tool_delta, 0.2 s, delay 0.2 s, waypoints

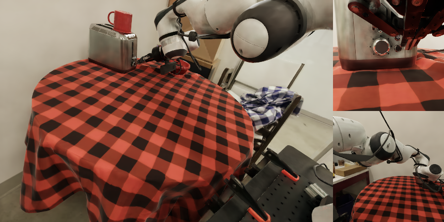R -85 289 877, -71 59 39, 49 1 87, 0. Camera 345, 12 54 83, 98 -22 0

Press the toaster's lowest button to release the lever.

R485504503501502499501
